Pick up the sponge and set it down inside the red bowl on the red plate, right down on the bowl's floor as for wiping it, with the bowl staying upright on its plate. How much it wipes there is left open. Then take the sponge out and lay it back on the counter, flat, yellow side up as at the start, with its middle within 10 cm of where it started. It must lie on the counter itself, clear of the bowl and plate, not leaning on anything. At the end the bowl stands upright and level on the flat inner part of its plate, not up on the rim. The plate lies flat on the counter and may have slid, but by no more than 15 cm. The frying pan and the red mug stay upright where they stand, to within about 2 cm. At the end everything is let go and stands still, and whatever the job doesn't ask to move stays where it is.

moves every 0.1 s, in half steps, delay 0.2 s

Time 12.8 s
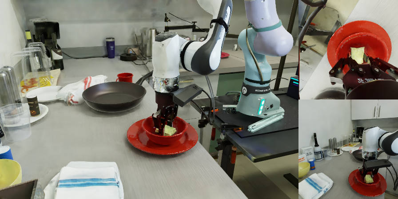C522 R514607432502600501440502420047e584469490

R494524492
R492520491
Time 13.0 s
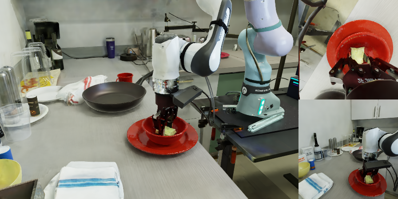C522 R514609432502600501439502420047e583469489

R492516491
R491516489
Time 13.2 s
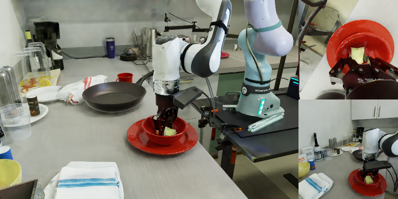C522 R514609432502600501440502420047e583469489

R491516489
R491516489
R493514493
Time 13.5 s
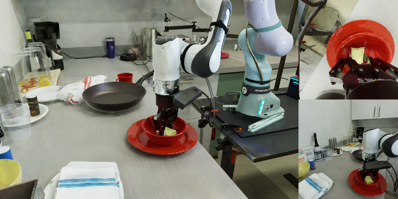C522 R514609432502600501439502420047e583469489

R494512494
R498510497
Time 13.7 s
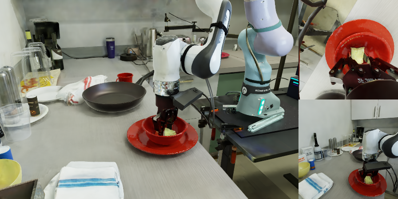C522 R514610432501600501439501421047e582470489

R499510498
R500510500
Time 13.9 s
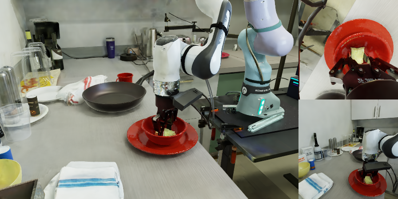C522 R513610431500600500439500421047e582470489

R500510500
R500486500
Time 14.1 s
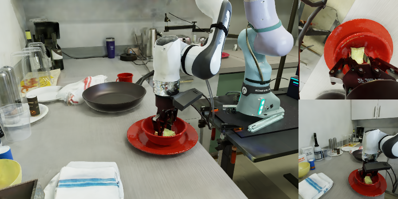C522 R513610431500600500439500421047e582470488

R500464500
R499430503
R502398506
R505380540
R510374573
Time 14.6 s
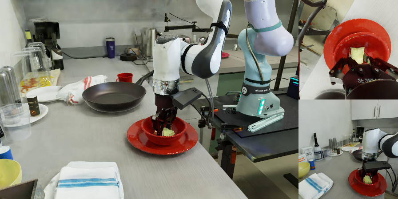C522 R512608431499600500439499421047e583469489

R513398614
R518426642499496496490
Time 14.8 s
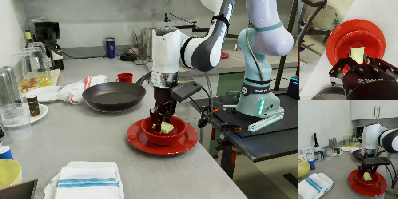C522 R511601432498600500438499422047e587466491

R523454658498494494490
R527472660498494494490
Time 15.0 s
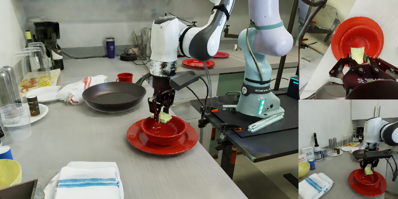C522 R509594439498600501437499422047e592463494

R528480654498494494490
R524480648497496495490
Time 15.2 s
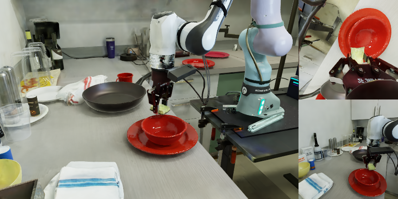C522 R509592451498600501437500422047e596461498

R522492641496496498490
R519502636494496499490
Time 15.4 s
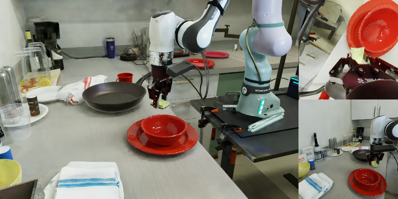C522 R509592463500600502437501422047e598460501

R518532613494494499490
R517556590493494500490
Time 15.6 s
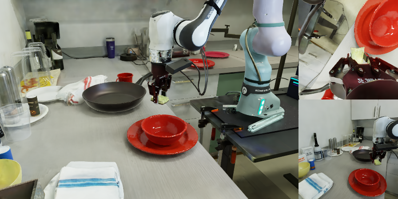C522 R510593474500600503437502422047e600459503

R514570553493494500490
R509580525494494499490
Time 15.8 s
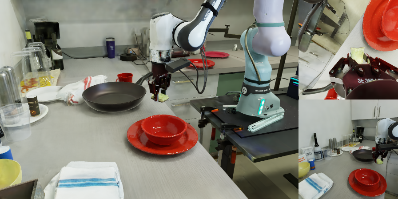C522 R510596483500600503437502422046e600459505

R506574506494496499490
R501564497496496498490
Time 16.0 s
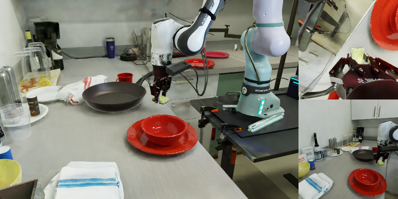C522 R511601488500600502438501422046e598459506

R499544498
R496526501
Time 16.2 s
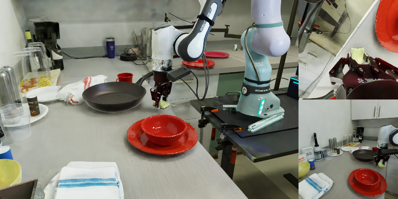C522 R512607488500600502438501422046e594461505

R493508500
R491498501
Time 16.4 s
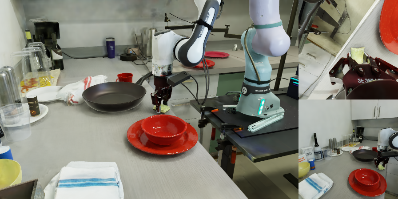C522 R513612488501600501438501422046e590462505

R493498500
R494498502
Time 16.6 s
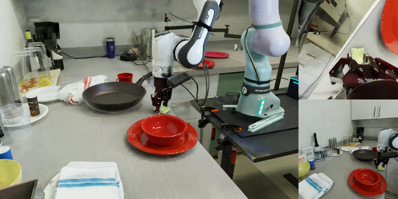C522 R513612488500600501438501422046e589463505

R494498502
R494498502
R494498502
R494498502
R496498501
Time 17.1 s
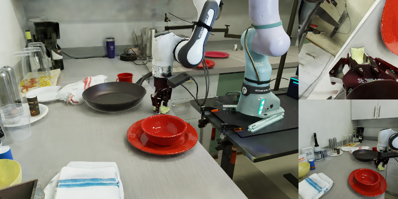C522 R512612488500600501438501421046e589463505

hold
hold
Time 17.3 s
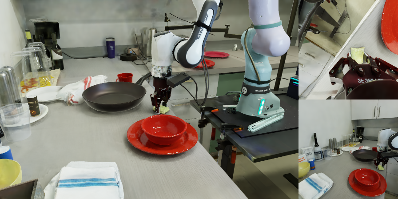C522 R512612489500600501439501421046e589463505

R502498496
R503498498
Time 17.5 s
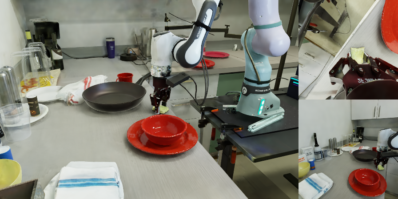C522 R511612489500600500439500421046e589463505

R503498498
R503498498
R503498498
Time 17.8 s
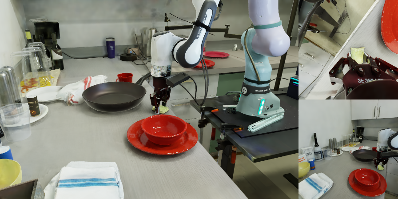C522 R511612489500600500439500421046e589463505

R504498499
R503498501
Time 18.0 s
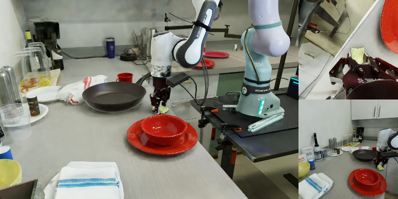C522 R511612488500600500439500421046e589463505

R503498501
R503498501
R503498501
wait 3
R503498501500500500538
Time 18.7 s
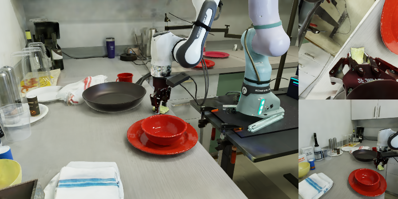C522 R512612488501600500439501421046e589463505

R501496502500500500538
R501496502500500500538
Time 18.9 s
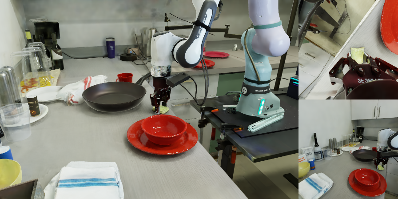C522 R512612488501600500439501421046e589463505

R500496500498500501531
R500476500499500503522
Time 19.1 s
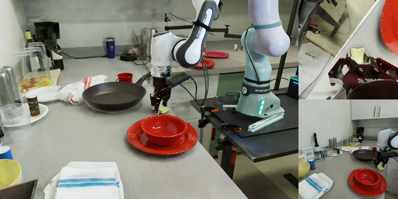C522 R512612488501600500439501421057e589463505

R500456500499500503513
R500428500501498502505
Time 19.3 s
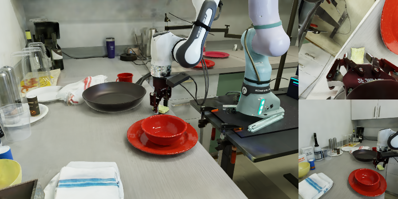C522 R512612488501600500439501421074e589463505

R503406501
R503398501
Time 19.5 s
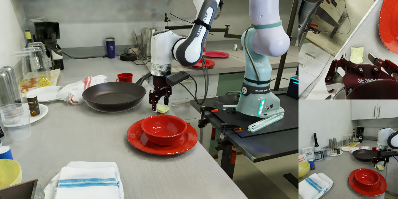C522 R511610488501600500439500421084e591462505

R504400499
R504418499
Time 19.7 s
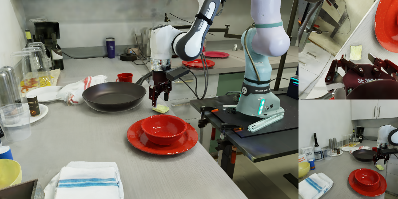C522 R511604488501600500439501421083e596460506

R504434499
R503462498
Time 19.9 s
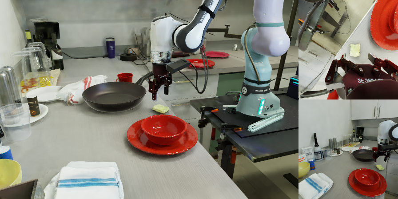C522 R511596489501600501439501421083e601458507

R501482497
R501496497
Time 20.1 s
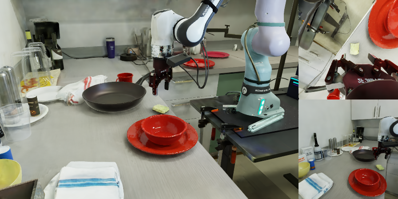C522 R512591489500600501439501421083e606457507

R501502497
R501504497
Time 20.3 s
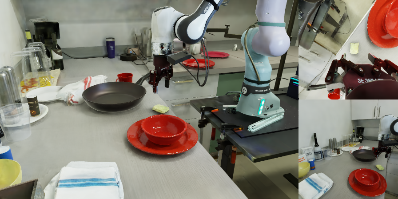C522 R512589489500600501439501421083e607457507

R499504496
R498504497
R498504497
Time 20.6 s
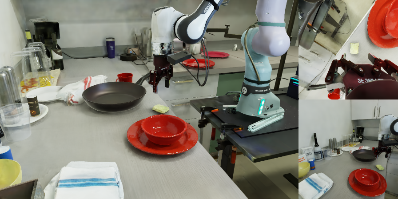C522 R512589489500600501439501421083e607457507

R499504498
R499504498
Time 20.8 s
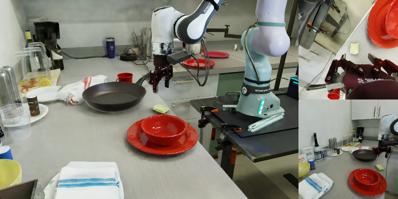C522 R512589489500600501439501421083e607457507

hold
hold
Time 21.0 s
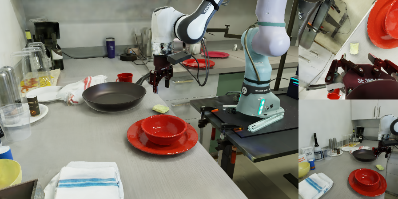C522 R512589488500600501439501420083e607457507

hold
hold
hold
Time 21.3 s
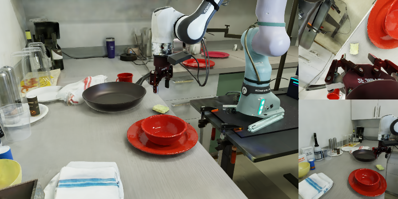C522 R512589488500600501440501420083e607457507

hold
hold
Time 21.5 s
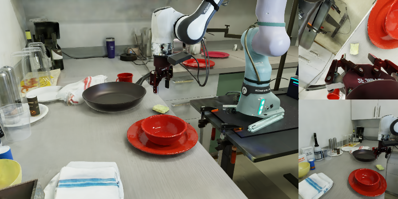C522 R512590488501600501440501420083e607457507

hold
hold
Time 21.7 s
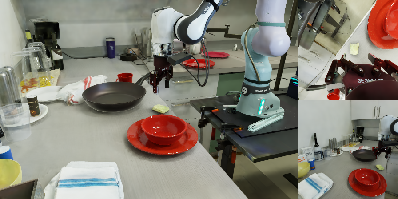C522 R512590488501600501439501420083e607457507

hold
hold
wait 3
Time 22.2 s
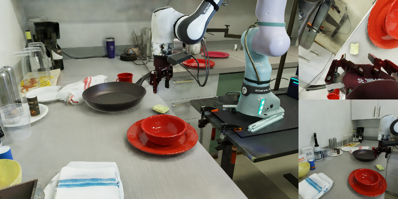C522 R512590488500600500439501420083e607457507

hold
hold
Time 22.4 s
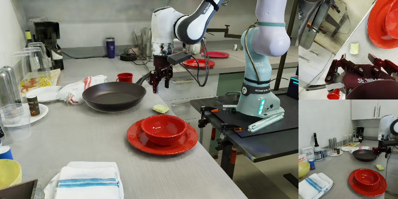C522 R512589488500600500439500420083e607457507

hold
hold
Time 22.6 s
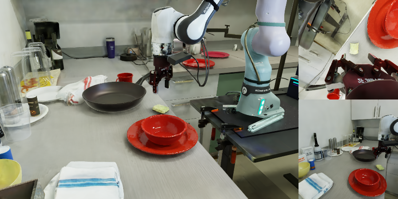C522 R512589488500600500439500420083e607457507

hold
hold
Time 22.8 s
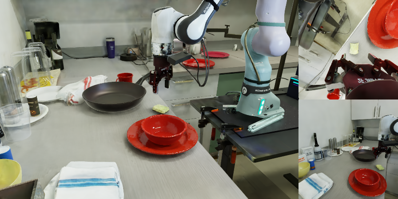C522 R512589488500600500439500420083e607457507

hold
hold
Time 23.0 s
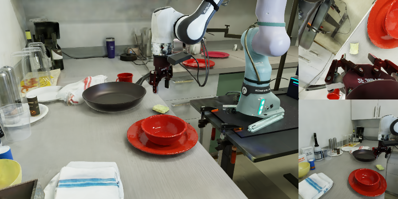C522 R512589488500600500439500420083e607457507

hold
hold
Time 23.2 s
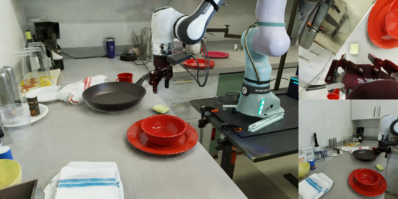C522 R512590488500600500439500420083e607457507

hold
hold
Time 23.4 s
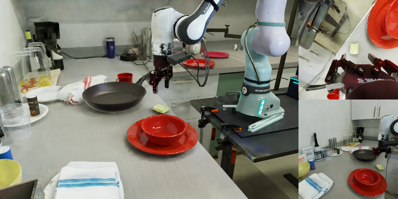C522 R512590488500600500439500420083e607457507

done
